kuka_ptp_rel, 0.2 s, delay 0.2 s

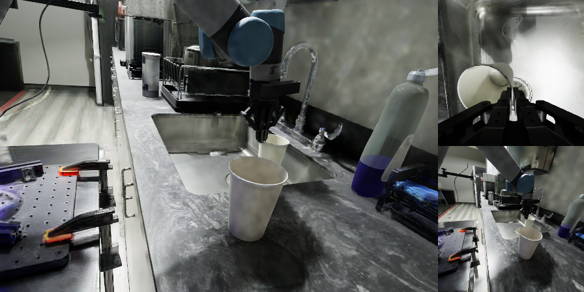R joints -190 -58 94 -135 -89 80, 698 17 46, 16 0 -99, -99 0 -16, 4. Camera 297 -518 274, 42 82 -39, 91 -41 12

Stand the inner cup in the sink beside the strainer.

PTP_REL {A1 0.00, A2 1.17, A3 0.32, A4 -1.49, A5 0.00, A6 0.00}
GRIP(4.0)
